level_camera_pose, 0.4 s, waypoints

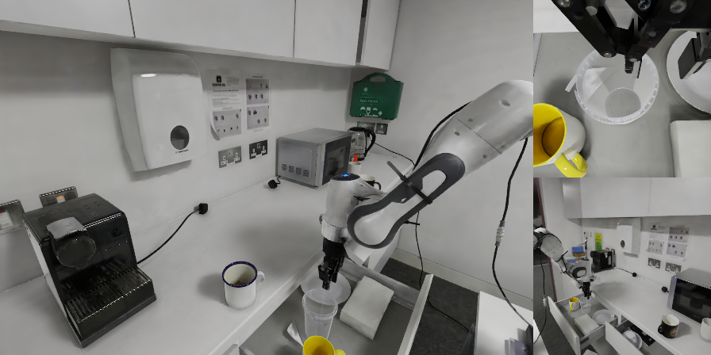R 192 568 597, -4 100 -4, 65 6 76, 43. Camera 547, 0 35 94, 100 0 0
R548642399496600496565506576043

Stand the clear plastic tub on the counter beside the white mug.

R548656400496600496565505576043
